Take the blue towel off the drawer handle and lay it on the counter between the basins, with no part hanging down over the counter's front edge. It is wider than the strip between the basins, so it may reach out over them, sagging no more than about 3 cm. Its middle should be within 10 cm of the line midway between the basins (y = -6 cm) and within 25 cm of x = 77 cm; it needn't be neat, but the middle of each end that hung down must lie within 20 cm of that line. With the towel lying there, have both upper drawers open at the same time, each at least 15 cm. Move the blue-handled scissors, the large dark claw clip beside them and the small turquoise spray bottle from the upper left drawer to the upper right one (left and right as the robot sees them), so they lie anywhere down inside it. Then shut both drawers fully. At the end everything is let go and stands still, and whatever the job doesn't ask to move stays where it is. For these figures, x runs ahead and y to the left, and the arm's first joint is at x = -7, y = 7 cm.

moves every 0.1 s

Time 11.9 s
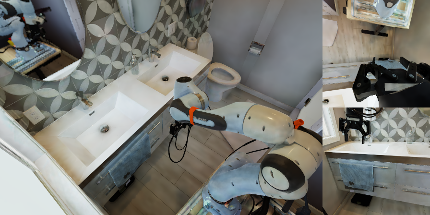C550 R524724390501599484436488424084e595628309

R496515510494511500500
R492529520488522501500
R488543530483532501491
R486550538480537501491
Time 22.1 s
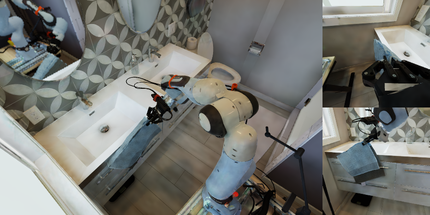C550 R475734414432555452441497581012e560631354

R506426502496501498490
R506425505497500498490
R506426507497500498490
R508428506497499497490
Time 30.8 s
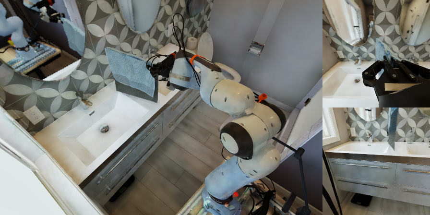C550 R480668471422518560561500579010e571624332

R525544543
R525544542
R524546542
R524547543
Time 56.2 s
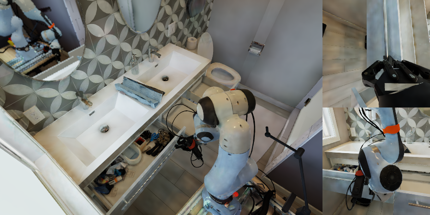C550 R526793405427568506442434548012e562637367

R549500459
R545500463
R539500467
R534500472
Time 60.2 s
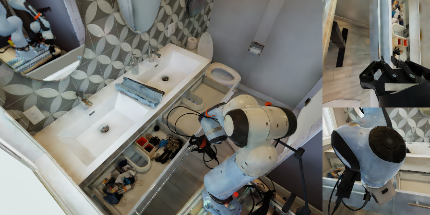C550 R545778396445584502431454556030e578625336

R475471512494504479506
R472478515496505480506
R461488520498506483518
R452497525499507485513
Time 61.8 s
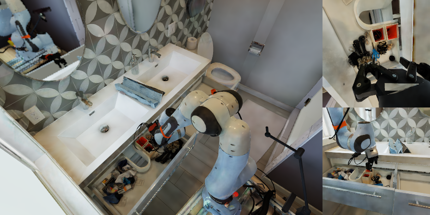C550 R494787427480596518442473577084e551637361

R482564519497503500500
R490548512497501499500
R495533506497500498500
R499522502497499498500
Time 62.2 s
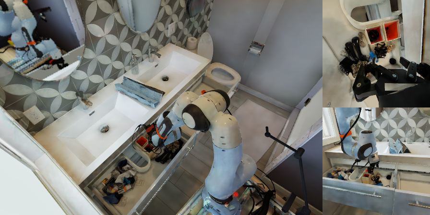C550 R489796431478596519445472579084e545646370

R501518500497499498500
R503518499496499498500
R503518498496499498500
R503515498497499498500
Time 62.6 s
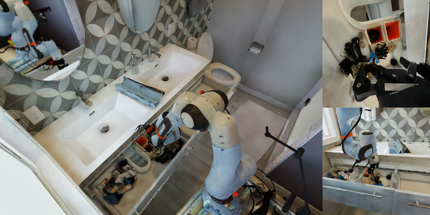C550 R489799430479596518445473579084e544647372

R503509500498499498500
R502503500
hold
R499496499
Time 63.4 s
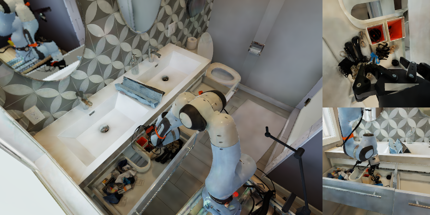C550 R489802431480597516444475579084e542649373

R502497499
R502497499
R502497498
R502498498
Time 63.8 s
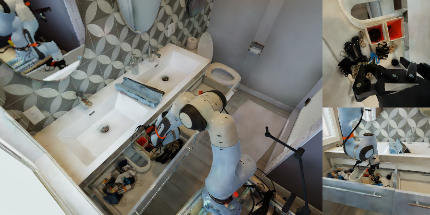C550 R489801431480597516444475579084e543649373

R502499498
R502500498
R501500498
hold
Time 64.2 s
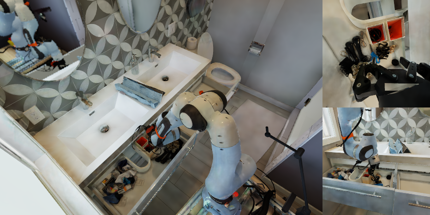C550 R490801430480597516444475579084e543648372

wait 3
R495513501
R490527502
R486540503
R483549506500501501500
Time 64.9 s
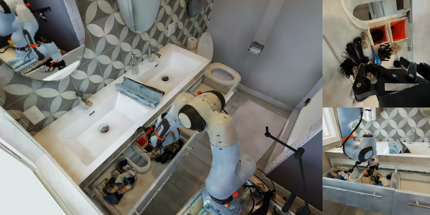C550 R489805428481597515443477579084e541651374

R484543509
R485542513
R486537514
R487534514502501502500
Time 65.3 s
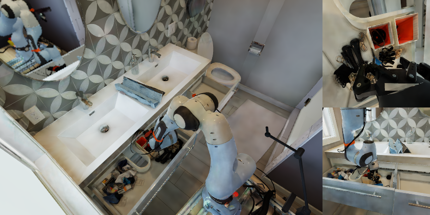C550 R487814429481597514444478580084e537658378

R489528513502501502500
R490526512503500502500
R490523511
R491522510
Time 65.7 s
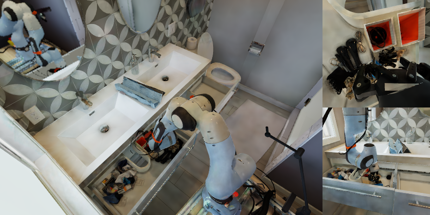C550 R486819430481597514444477580084e535662381

R491518509
R491518509
R491518509
R491519509
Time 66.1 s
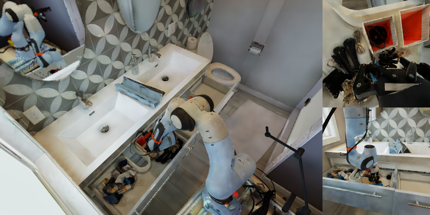C550 R485821431481597514444477580084e535665382

R492519508
R492517508
R493514507
R493512507
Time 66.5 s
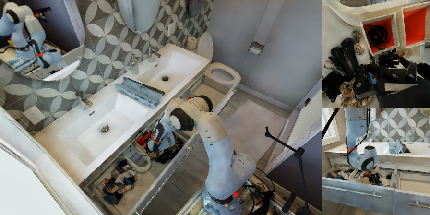C550 R485823431481597514444477580084e534667383

R494510507
R494510507
R495510506
R495510505
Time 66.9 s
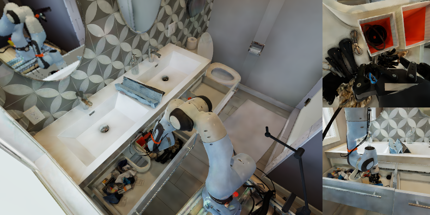C550 R484824432480597515444476579084e533668383

R497508503
R498504502
R499501502
R499498501
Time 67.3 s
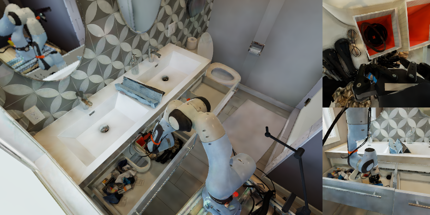C550 R483826433479596516444475579084e533671384

R500497500
R501497499
R501498498
R501498498
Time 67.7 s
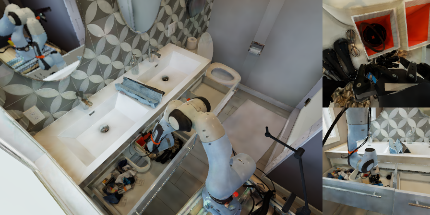C550 R483826433479596517445474579084e533671384

R501498498
R501498498
R501498498
R501498498
R501498498
R501498498
R501498498
R502498498
R502498499
R501499499
hold
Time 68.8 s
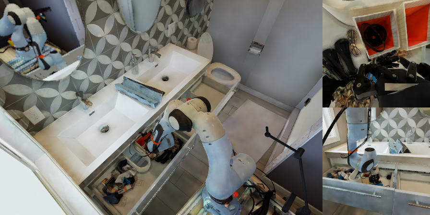C550 R483826433479596517444475579084e533670384

hold
hold
hold
R500500500499501500460
R500500500499500500460
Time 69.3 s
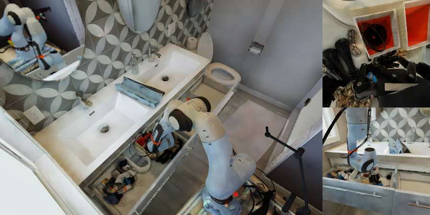C550 R483826433479596516445475579077e533670384

R500500500499500500460
R500500500499500500460
R500500501500500500460
R500500501500500500460
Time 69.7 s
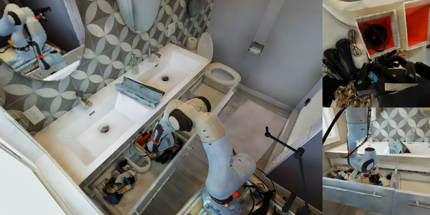C550 R483826432480597516444475579073e533670384

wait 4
R501491500
R502481500
R507466497
R511454494
R516443489
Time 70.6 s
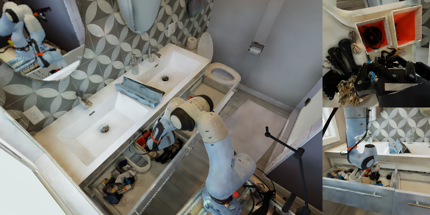C550 R483818433479596516445475579073e535663381

R519437486
R517452486
R512469487
R508486489
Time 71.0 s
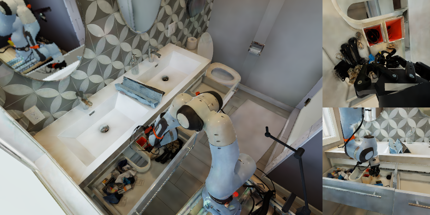C550 R487804432480597516445475580073e540652375

R504497492
R502502495
R501502497
hold
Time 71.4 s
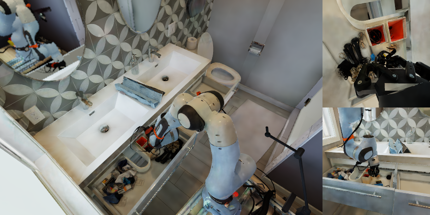C550 R488804430480597515444476580073e541651374

hold
hold
hold
hold
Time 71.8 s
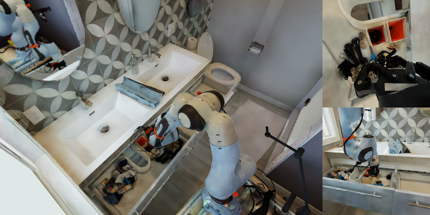C550 R488804430480597515444476580073e542651374

hold
hold
R514490515
R530481529
R544476542
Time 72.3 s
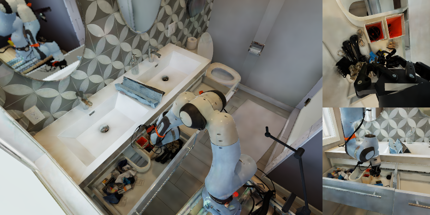C550 R492802435479596517445474579073e545650375

R553473548
R554479549498498498490
R551485549498497498490
R548492550498496498490
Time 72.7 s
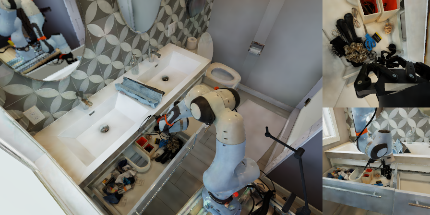C550 R509796450480596518445474579073e557647378

R547497550498496498490
R547500552498495499490
R546504554498495499490
R546507556498496499490
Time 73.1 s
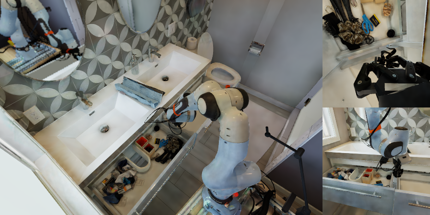C550 R523793463481597517443475578073e565648381

R547509557498496499490
R546510558498496498490
R547510558498496498490
R546513558498496498490
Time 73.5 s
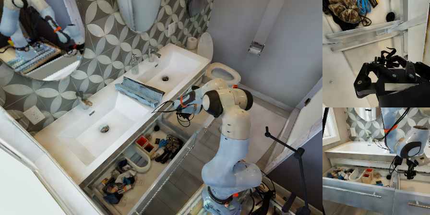C550 R540793481481597517440475576073e572653387

R545516557498496498490
R536526551498496498490
R528536546498496498490
R514550537498497498490
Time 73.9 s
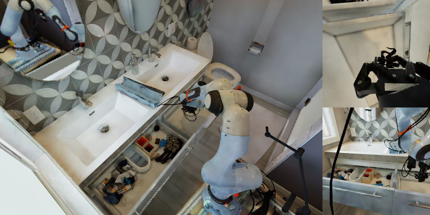C550 R550796493481597517439475575073e577660393

R504561532498498498490
R498568527498498497490
R495570525498498497490
R496561521499498497490
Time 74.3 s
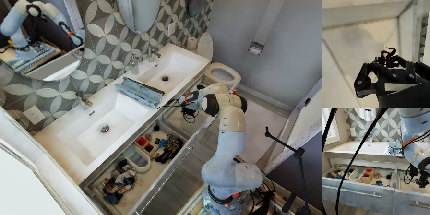C550 R550813499480597515438476575073e577676401

R498551517500498496490
R500538514500499496490
R502527512501499496490
R502518511501499496490
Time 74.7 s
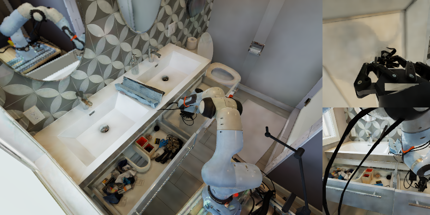C550 R549823501479597514439476575073e576685404

R503512509501499496490
R503509508500498496490
R503508506500498496490
R503509505500498496490
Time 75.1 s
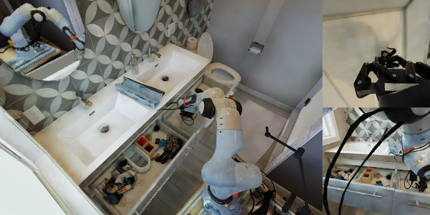C550 R549823502479597515439475575073e576686404

R502509504500498496490
R501509503500499496490
R500507502
R500503501
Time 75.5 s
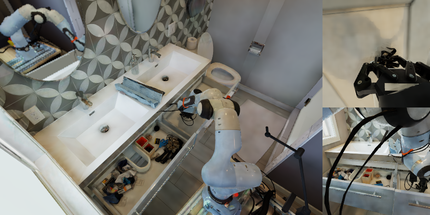C550 R550826503482597515436477573073e574688405

hold
R502498500
R502498499
R501498498
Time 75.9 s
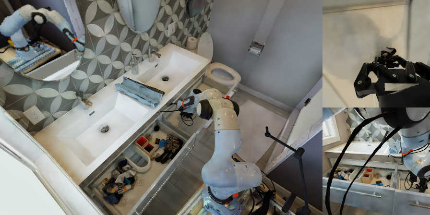C550 R550826504483597515436477574073e573689405

R500499498
R500499498
R500499498
R500499498
R500498498
R500498498
R500498499
R500498499
R500498499
R500498499
R500498499
R500498499
R499499498
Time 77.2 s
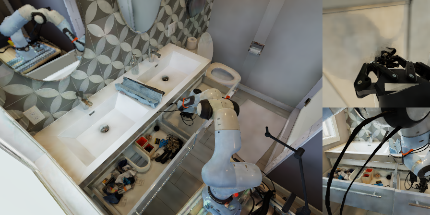C550 R550826504483597515437478574073e574689405

R499499498
R499500498
R499500498
R499500498
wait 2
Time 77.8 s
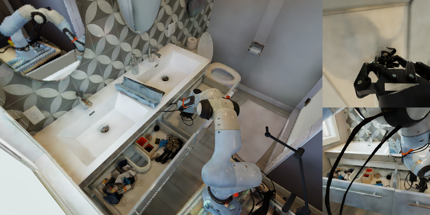C550 R550826503483597515437478574073e574688405

hold
hold
hold
hold
R500500501500500500514
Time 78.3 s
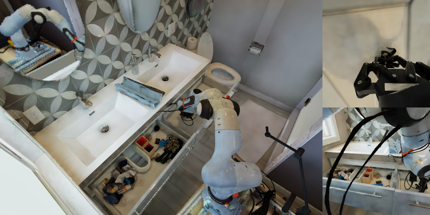C550 R550825503483597514437478574073e574688405

R500500501500500500511
R500500501500500500511
R500500501500500500505
hold
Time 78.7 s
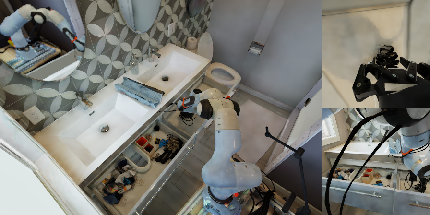C550 R550825503483597514437478574084e574688405

hold
hold
hold
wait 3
R503482498
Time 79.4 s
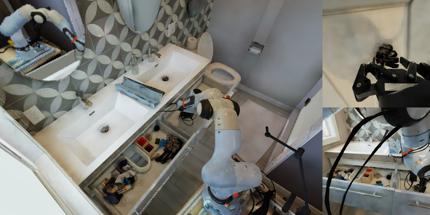C550 R550825503483597514437478574084e574688405

R507464495
R510447490
R511437484
R504440473
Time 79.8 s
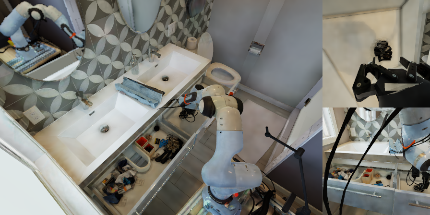C550 R553812504483597516437477574084e575678402

R497447465
R482464450498499501487
R470477440498500501487
R462487433499500501479
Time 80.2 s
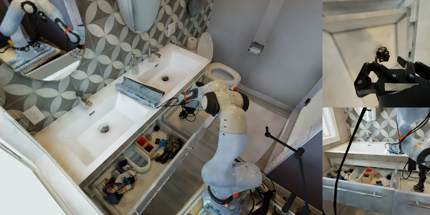C550 R548801493482597513436478573070e574665395

R458491431500501500489
R456492431501502500480
R457491431501503499490
R457491433501503499482
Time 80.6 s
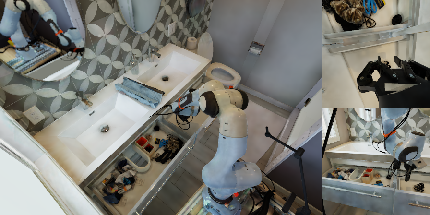C550 R535801476481598512435478572050e569657390

R458491435501502498491
R458491437499500496489
R458493439498498493500
R458493443497497491495
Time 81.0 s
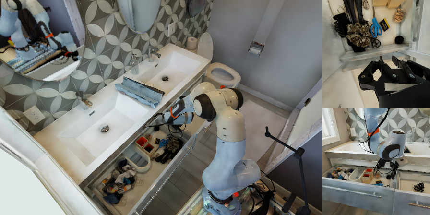C550 R519800454485598508431483571038e559650382

R457494445497496491500
R456495445496495490495
R458496446496494490500
R461500450496495490500
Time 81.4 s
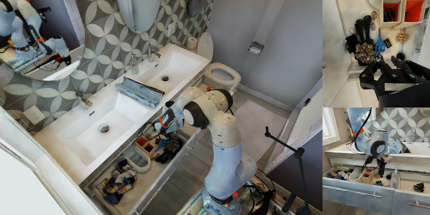C550 R504801436493600503425493566032e546647373

R464504453496495491500
R472517463498497494500
R479529473500499496500
R491527487501501497500
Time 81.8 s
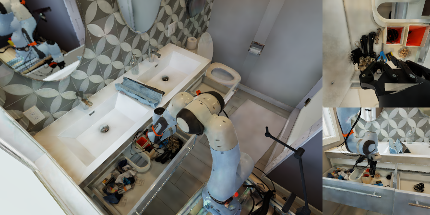C550 R494804422499600498421500562032e539647368

R498521499502502498500
R501513508503502499500
R500506511503502500500
R498503512503502500500
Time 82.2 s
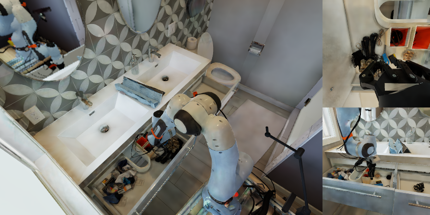C550 R495807421500600498422502562032e536650369

R497503511503501500500
R497504509
R497504505
R498504502
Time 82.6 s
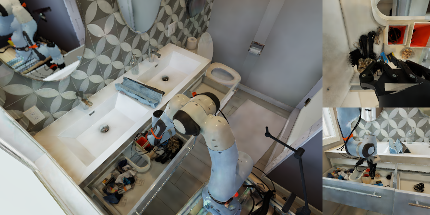C550 R494808423500600500422500563032e535650369

R499502500
hold
hold
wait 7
R498511494499504500500
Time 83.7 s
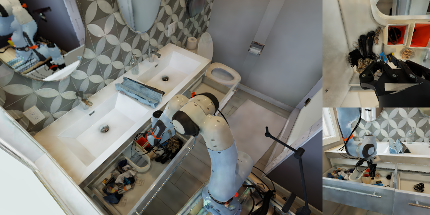C550 R494809423500600500422500563032e535651369

R495522489499507500500
R495533488499507500500
R494538490499505501500
R494536494499504501500
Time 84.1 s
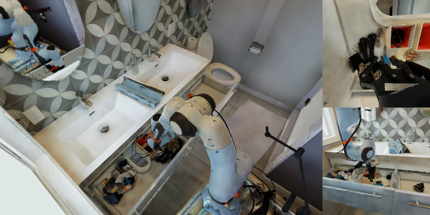C550 R494815420501600500425501567032e532655371

R494532498499503501500
R494527500
R493521501
R493518500
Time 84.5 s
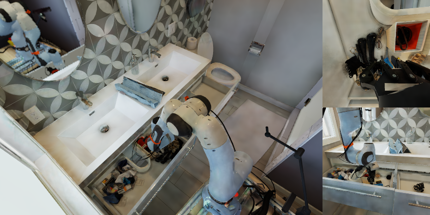C550 R494821420502600500426501567032e529659373

R493516500
R494515500
R494514499
R495514499
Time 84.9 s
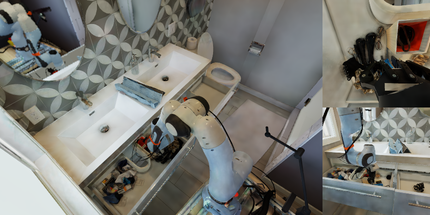C550 R494824420502600500426501567032e528662374

R494513499
R495513499
R495510499
R495508499
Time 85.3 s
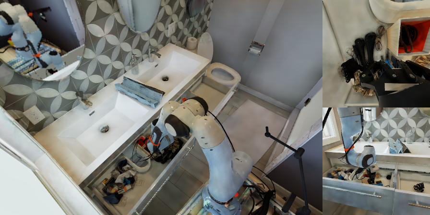C550 R494826420502600500426501567032e527664375

R495507499
R495506499
R495505499
R496505499
